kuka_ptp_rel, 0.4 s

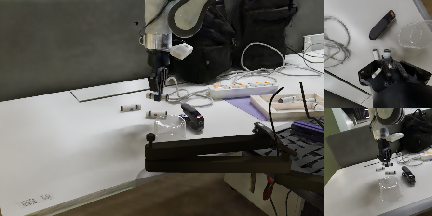R joints 7 41 30 -109 -27 142 12, 500 368 96, -3 1 -100, -65 76 3, 23. Camera -370 870 471, 79 -47 -38, -51 -86 0

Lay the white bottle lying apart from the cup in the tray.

PTP_REL {A1 -4.47, A2 -4.68, A3 0.54, A4 -7.86, A5 3.22, A6 3.41, A7 -6.22}
GRIP(0.2)
